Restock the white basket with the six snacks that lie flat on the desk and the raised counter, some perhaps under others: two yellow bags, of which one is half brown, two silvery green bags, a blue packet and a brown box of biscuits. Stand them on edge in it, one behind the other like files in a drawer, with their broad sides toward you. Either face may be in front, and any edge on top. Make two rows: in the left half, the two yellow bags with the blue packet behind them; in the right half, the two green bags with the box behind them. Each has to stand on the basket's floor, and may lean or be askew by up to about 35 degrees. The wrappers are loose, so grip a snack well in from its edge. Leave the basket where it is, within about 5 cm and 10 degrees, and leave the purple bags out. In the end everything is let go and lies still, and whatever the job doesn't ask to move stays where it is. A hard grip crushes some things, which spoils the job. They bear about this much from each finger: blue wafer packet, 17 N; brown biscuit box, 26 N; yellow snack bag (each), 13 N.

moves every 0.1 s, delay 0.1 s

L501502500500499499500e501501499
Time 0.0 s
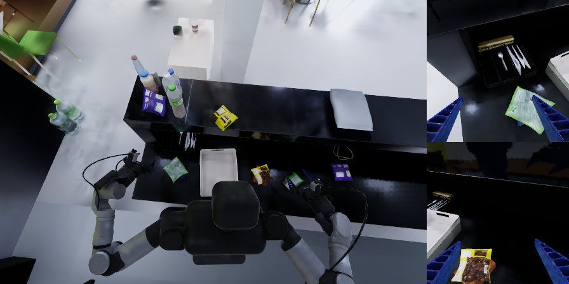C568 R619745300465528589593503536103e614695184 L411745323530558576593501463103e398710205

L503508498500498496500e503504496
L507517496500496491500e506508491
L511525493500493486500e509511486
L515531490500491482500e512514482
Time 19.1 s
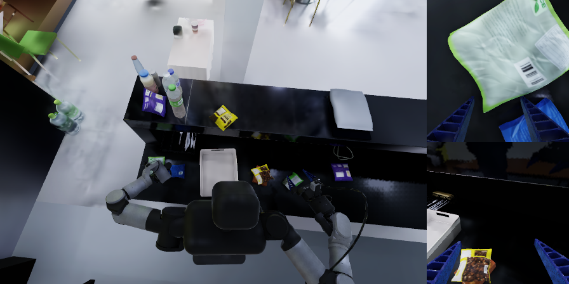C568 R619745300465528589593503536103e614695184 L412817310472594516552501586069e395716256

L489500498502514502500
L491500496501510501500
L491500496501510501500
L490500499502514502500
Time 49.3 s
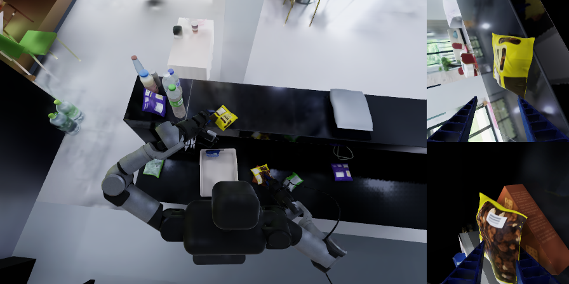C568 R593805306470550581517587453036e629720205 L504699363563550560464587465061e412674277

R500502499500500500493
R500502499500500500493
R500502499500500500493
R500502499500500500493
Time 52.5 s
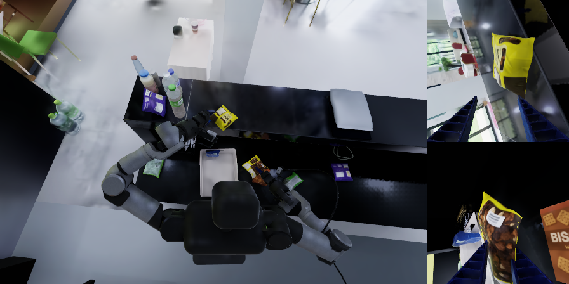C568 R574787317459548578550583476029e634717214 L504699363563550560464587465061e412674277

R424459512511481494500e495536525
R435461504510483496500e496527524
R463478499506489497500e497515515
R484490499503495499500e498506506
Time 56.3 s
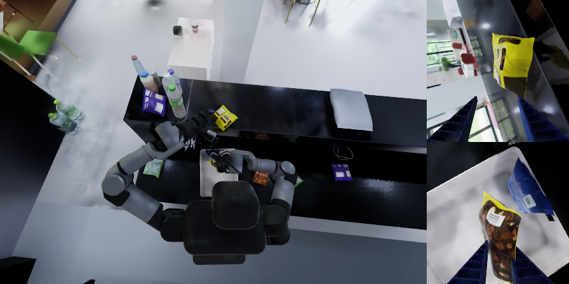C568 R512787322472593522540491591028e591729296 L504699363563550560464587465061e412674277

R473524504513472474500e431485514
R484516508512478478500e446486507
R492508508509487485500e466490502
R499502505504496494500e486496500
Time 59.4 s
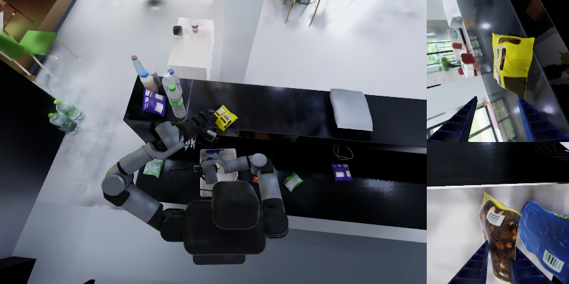C568 R502801323497594533496467594027e562721303 L504699363563550560464587465061e412674277

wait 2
R500499499
hold
R500499499500500500514
R499499500500500501509
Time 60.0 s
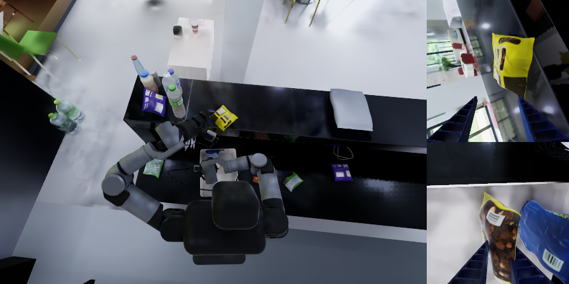C568 R502801323497594533496467594032e562720304 L504699363563550560464587465061e412674277

R499499500500500501513
R499499500500500501507
R499498499500500500505
R500497500
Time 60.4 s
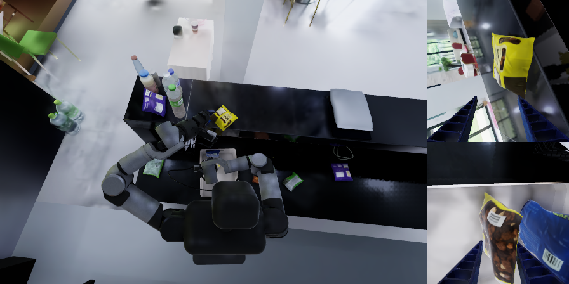C568 R502801323497594533496467594044e562720304 L504699363563550560464587465061e412674277

R500490499
R499484498
R499474498e501479505
R500468498e501474505
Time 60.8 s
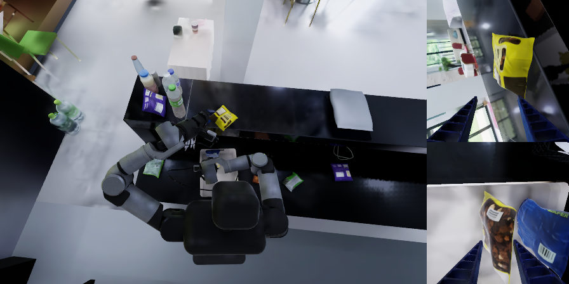C568 R502795322498595532496468595045e564717304 L504699363563550560464587465061e412674277

R506469501505502505500
R513476501509506510500
R510487499506503507500
R502494497
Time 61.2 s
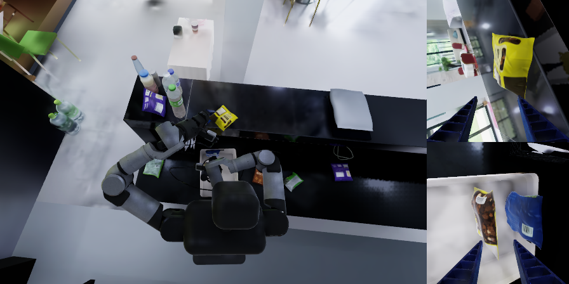C568 R505786322491591540504460592045e568710306 L504699363563550560464587465061e412674277

R499495500500500500540e499488501
R500494501500500500540e498485501
R501496503501500500540
R501499501500500500525
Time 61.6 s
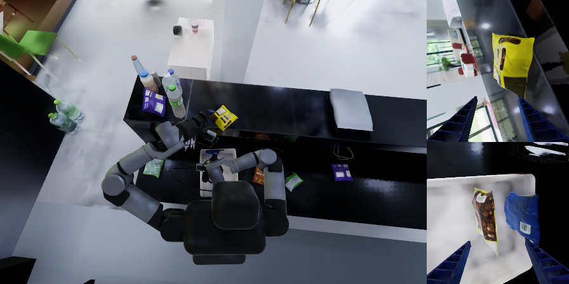C568 R505784322491591540504460592090e569708306 L504699363563550560464587465061e412674277

R500500499500500500513
hold
hold
hold
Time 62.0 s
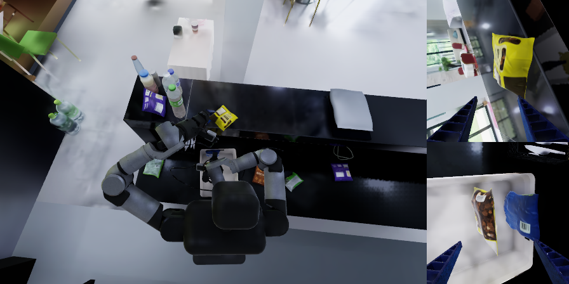C568 R505784322491591540504460592102e570708306 L504699363563550560464587465061e412674277

R500501501500501501500e502502500
R498503501500504506500e508510499
R496506500500508512500e517521497
R495508500499513517500e524530494
R497508500499517521500e530537490
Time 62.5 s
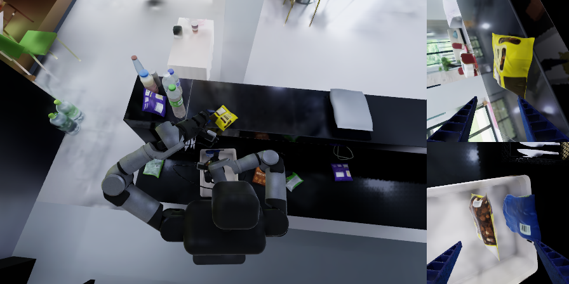C568 R503785323482589542520461590102e576715304 L504699363563550560464587465061e412674277

R500505503499521525500e536542484
R505502504499524527500e540545477
R512498508500527528500e540544470
R520495509501529528500e540541464
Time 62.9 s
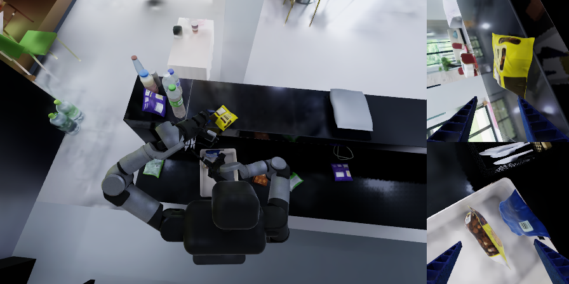C568 R505786326468580551557473578102e588729298 L504699363563550560464587465061e412674277

R529493510501529527500e539536459
R535490509501528525500e536531456
R539489509502527522500e531524457
R538488507503524519500e526518460
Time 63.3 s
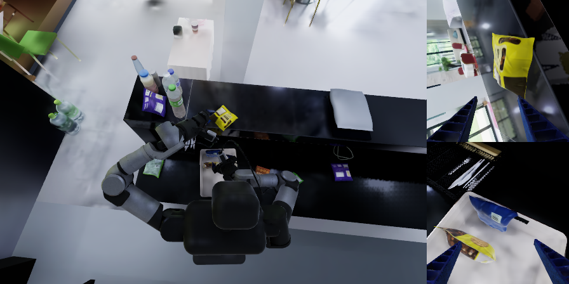C568 R517782331465564568589500546102e603743282 L504699363563550560464587465061e412674277

R534489504503519514500e520512466
R527491502503514510500e515508474
R517495501502509506500e509504484
R507499500500503503500e504502493
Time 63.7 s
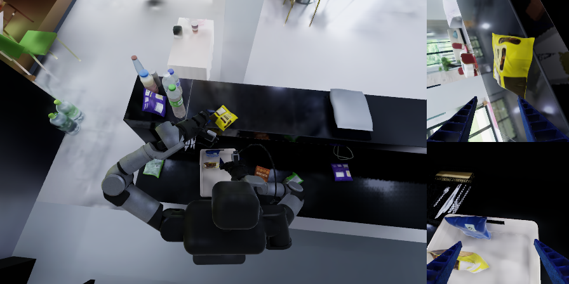C568 R530777333473555579596516521102e611748269 L504699363563550560464587465061e412674277

R502499500
hold
hold
hold
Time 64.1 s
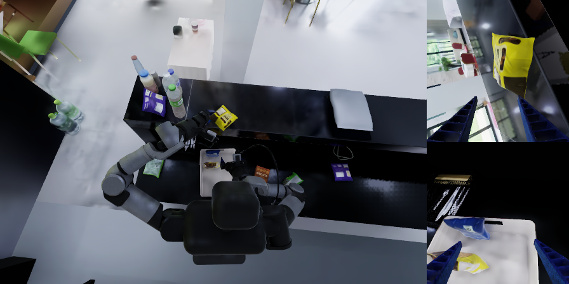C568 R530777333473554579596517521102e612748267 L504699363563550560464587465061e412674277

hold
R503501501500501500500e499502498
R508505502501504501500e501505492
R516510504501508502500e502508484
R525518502500511503500e504511475
R534521502501514503500e505512466
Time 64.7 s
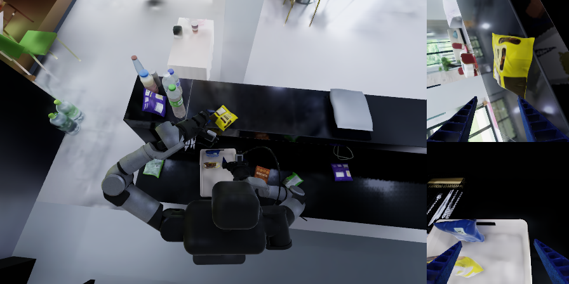C568 R537780334479552583597520512102e613751260 L504699363563550560464587465061e412674277

R542525498502516502500e505511460
R548528493502517500500e504510455
R552531486502517498500e503507450
R554531479502517497500e502503447
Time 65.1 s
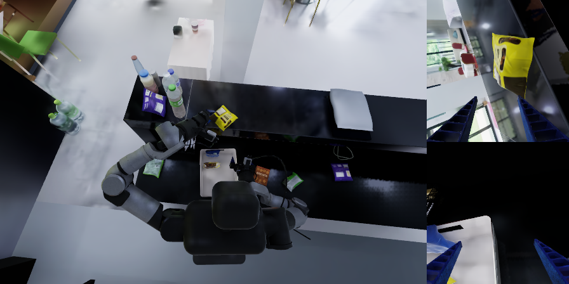C568 R556790332499548588597520490102e615754243 L504699363563550560464587465061e412674277

R554530472502515496500e502498445
R551526467502512494500e501493446
R548524462501510492500e499489448
R542520460500508492500e497487452
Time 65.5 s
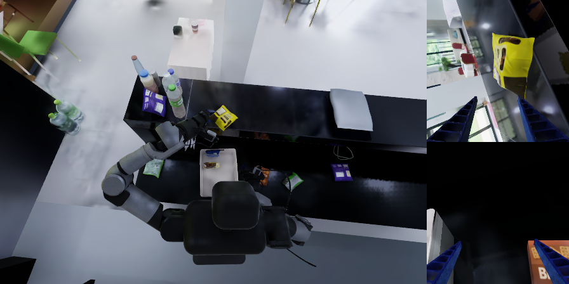C568 R574798322517544588596514475102e615753224 L504699363563550560464587465061e412674277

R535517461499506492500e496485457
R527513464499504492500e495485464
R520510469499502494500e496486471
R514508476499501496500e497488478
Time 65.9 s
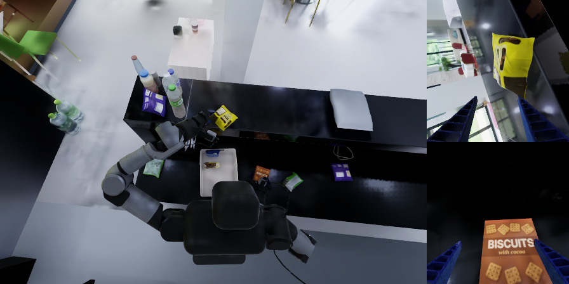C568 R587804307528541587595503468102e614747208 L504699363563550560464587465061e412674277

R509504485499501497500e498493487
R503502494e499497495
hold
hold
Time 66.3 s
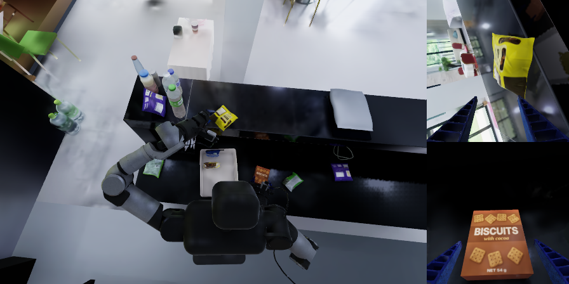C568 R590805302530541586594500467102e613744203 L504699363563550560464587465061e412674277

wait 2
R500502500
R500503499
R499504499
R498504500
R498504500501499500500
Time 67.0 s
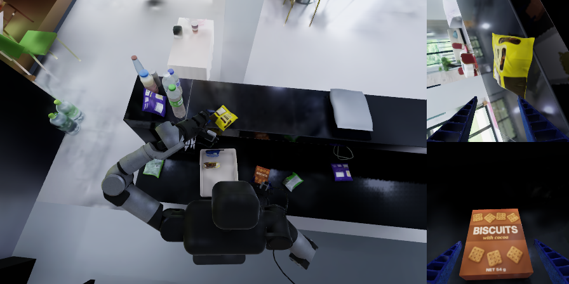C568 R590807302531541586594500467102e613745203 L504699363563550560464587465061e412674277

R499503500
R499504500
R499504500
R498504500
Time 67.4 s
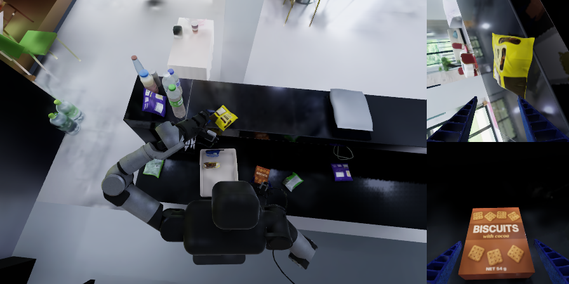C568 R590808302530540587595499467102e613745204 L504699363563550560464587465061e412674277

R498504500
R498503500
R499504500
R499504500
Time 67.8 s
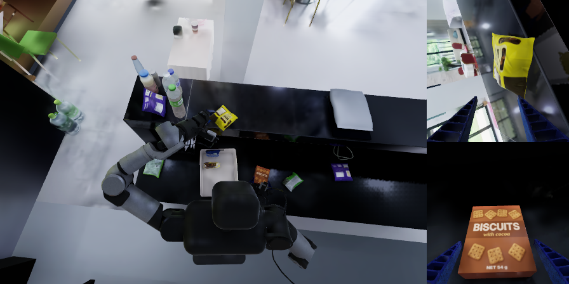C568 R590809302530540587594500467102e612746204 L504699363563550560464587465061e412674277

R499504500
R499504500
R499504500
R499503500
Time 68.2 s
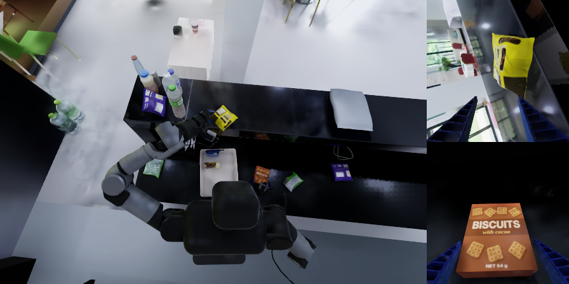C568 R590811302530540587594499467102e612746204 L504699363563550560464587465061e412674277

R498504500
R498504500
R499504500
R499503500
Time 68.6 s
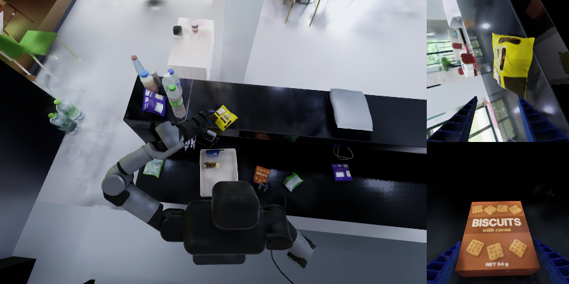C568 R590812302530540587595500467102e611747204 L504699363563550560464587465061e412674277

R499502501
hold
hold
hold
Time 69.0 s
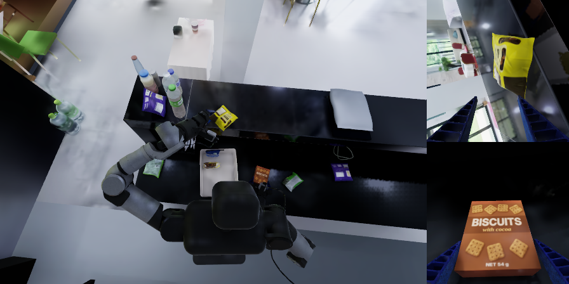C568 R590812302530540587595500467102e611747204 L504699363562550560464587465061e412674277

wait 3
R500505499
R499509499
R499510500499499501500
R499510500
R501506500500500500494
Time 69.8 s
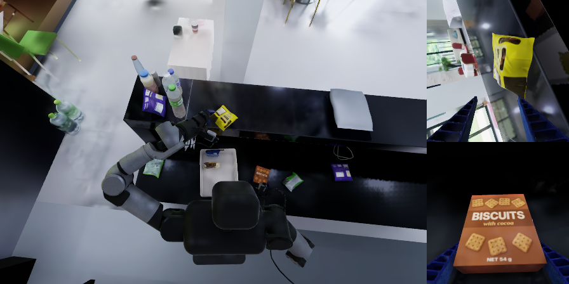C568 R589816302529541586595501468102e610748205 L504699363563550560464587465061e412674277

R501502500500500499494
R500499501500500500489
R500499500500500500489
R500499500500500500489
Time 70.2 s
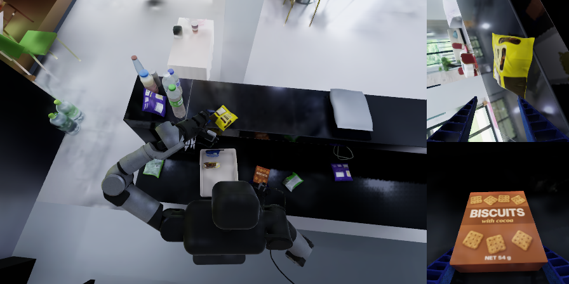C568 R589817302529541586595501468096e610749205 L504699363563550560464587465061e412674277

R500499500500500499494
R500500500500500499494
R500495499500500500494
R500491499500500500504
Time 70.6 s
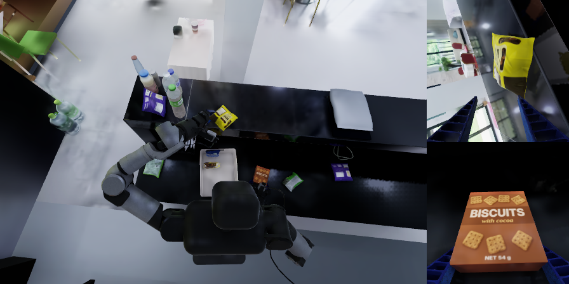C568 R589817302529541586595501468096e610748205 L504699363563550560464587465061e412674277

R500483497
R500476496
R495472503505496504500
R491471511509493509500
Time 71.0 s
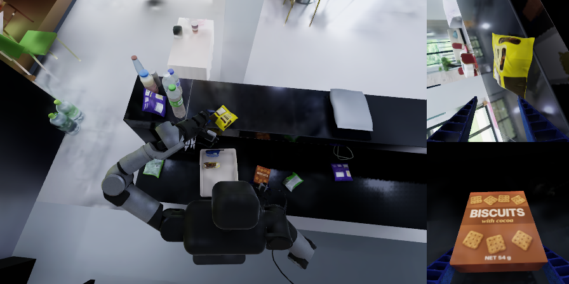C568 R588808301526540588595504470096e614744204 L504699363563550560464587465061e412674277

R487471517510491510500
R484470521511491510500
R490482513507495505500
R498494505
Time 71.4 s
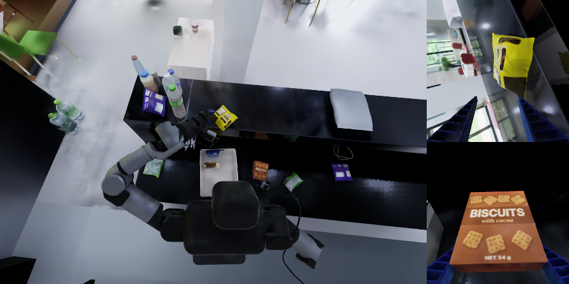C568 R583798307513531594596519481096e619740205 L504699363563550560464587465061e412674277

hold
hold
R498498502500499500500e501500502
R491495508502496500500e502501506
R480489515504492501500e504503511
